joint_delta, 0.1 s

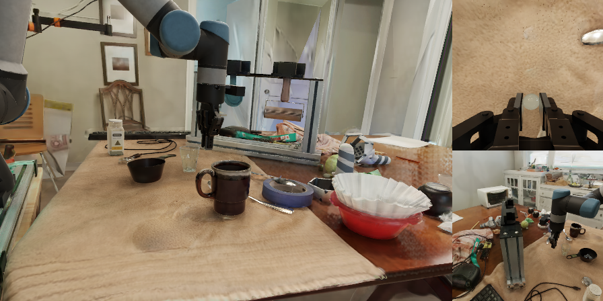R joints -193 -76 117 -130 -89 -13, 510 27 79, -2 3 -100, 0 -100 -3, 16. Camera 195 -672 245, 46 86 -24, 89 -46 5

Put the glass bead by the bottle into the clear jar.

R474409529553495474490
